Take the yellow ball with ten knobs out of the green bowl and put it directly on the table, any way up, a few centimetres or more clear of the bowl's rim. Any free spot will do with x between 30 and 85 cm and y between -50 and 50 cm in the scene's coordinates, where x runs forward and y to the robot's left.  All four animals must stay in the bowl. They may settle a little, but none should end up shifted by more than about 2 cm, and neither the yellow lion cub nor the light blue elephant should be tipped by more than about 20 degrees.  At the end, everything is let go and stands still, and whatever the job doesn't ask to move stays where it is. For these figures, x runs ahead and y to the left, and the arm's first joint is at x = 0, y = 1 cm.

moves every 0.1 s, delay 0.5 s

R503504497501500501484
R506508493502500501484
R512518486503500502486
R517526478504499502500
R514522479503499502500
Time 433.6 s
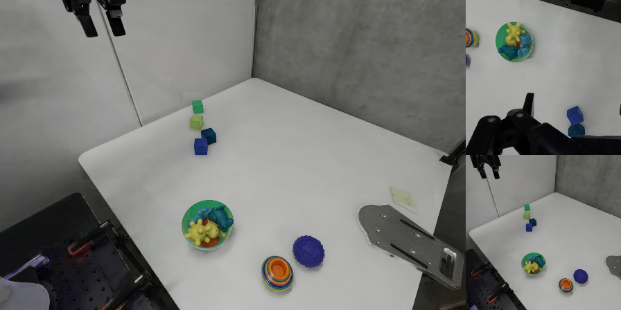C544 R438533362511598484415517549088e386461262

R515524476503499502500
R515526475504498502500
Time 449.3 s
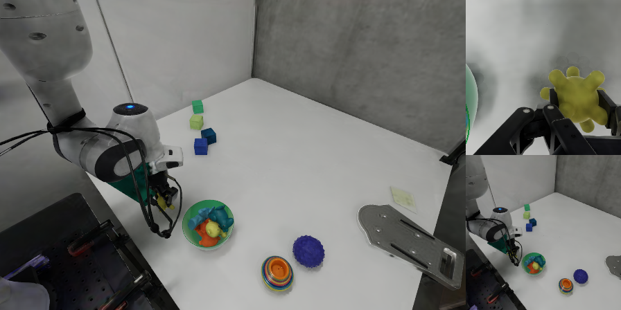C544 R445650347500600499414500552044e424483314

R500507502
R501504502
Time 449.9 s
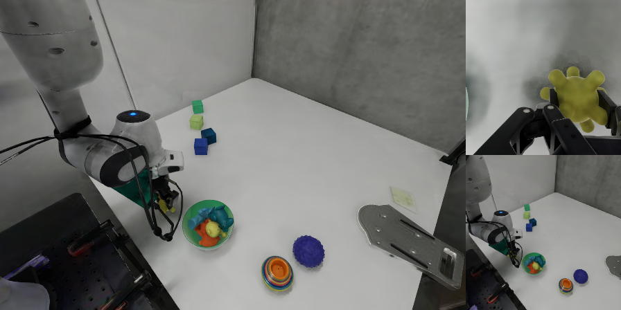C544 R445655348500600499414500552044e426488317

R501500502
R501500502
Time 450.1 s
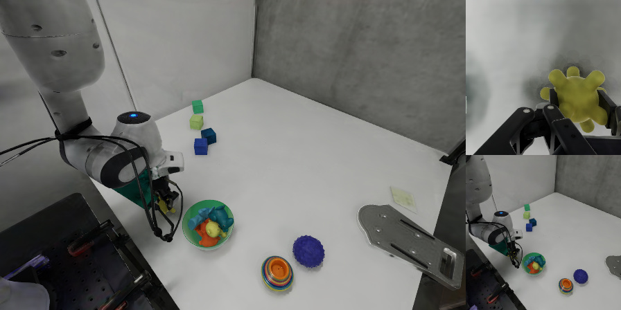C544 R444656348500600499414500552044e426488318

R501500502501502499540
R501500502501502499540
R501500502501502499540
R501500502501502499536
R500500501501502499527
R500500500500501499518
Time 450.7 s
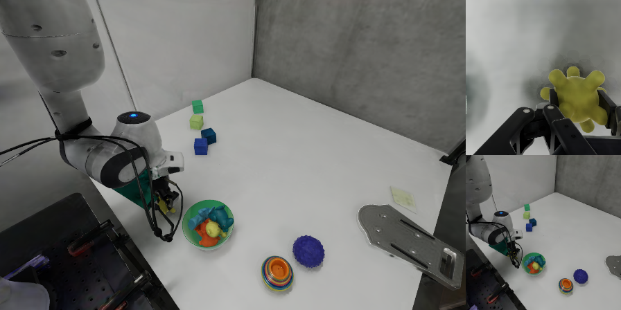C544 R444656348500600499414500552044e426488318

R500500499500501500510
hold
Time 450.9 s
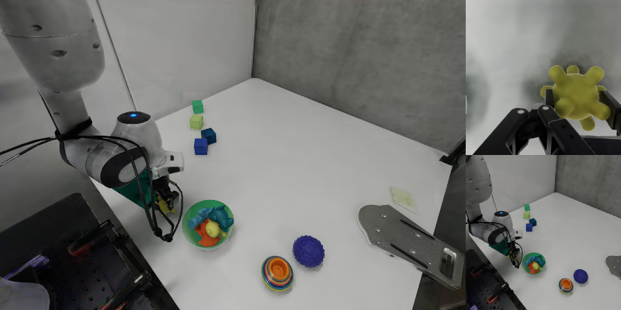C544 R445656348500600499414500552057e426488318

R502500498
R501500498
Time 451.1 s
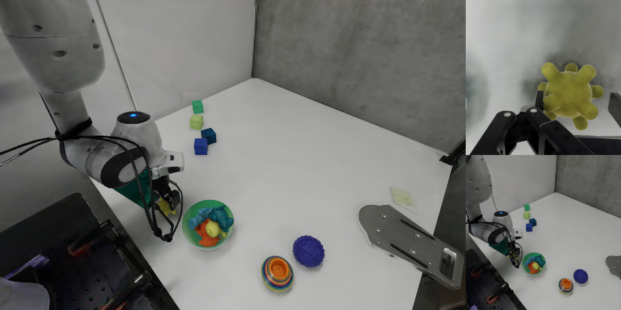C544 R445656349500600500415500552074e426488318

hold
hold
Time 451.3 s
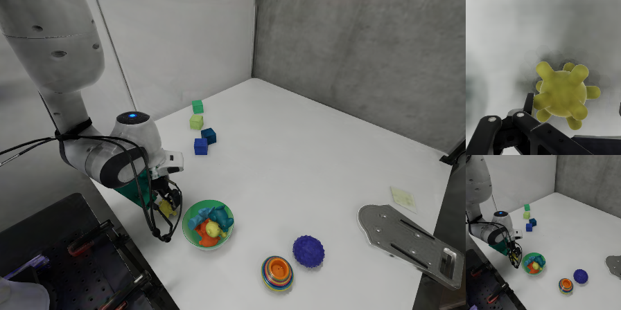C544 R444656349500600500415500553088e426488318

hold
hold
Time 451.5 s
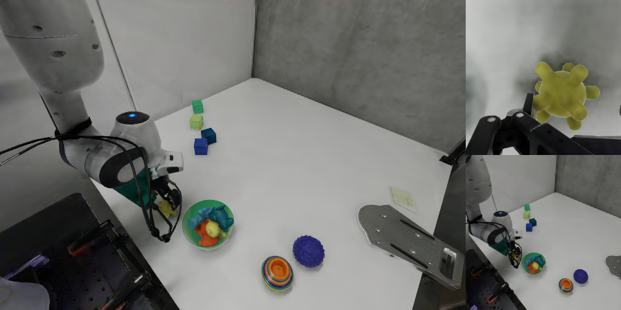C544 R444656349500600500415500553088e426488318

R501495499
R501491499
R500480499
R500468500
R499452499
R497439496
R496439493
R494443491
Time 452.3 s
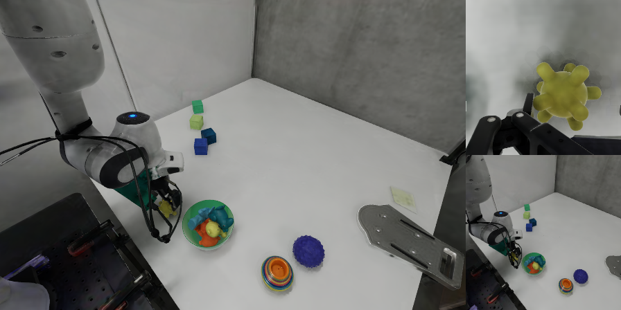C544 R445656349500600500416500554088e426488318

R493459490
R492474490
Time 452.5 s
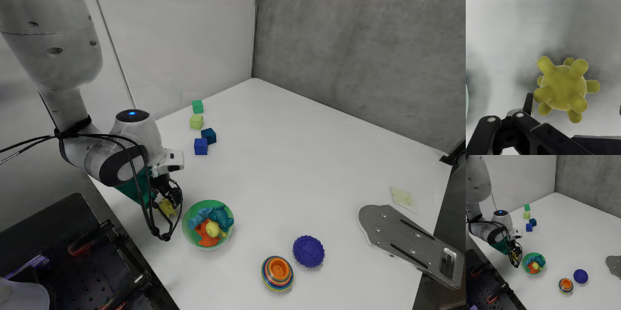C544 R446653350501600501416500554088e425486316

R493486490
R493492491497498501500
